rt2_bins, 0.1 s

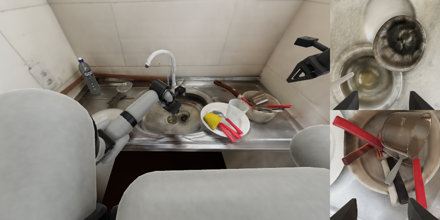R 475 -439 258, 38 14 -91, 36 -93 0, 37. L 553 -3 15, 34 -37 -87, -72 -69 1, 36. Base. Camera 64 62 523, 70 -1 -72, -2 -100 -1

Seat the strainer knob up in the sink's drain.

0 128 128 128 128 128 128 146 133 124 125 127 126 129 154 128 128 128
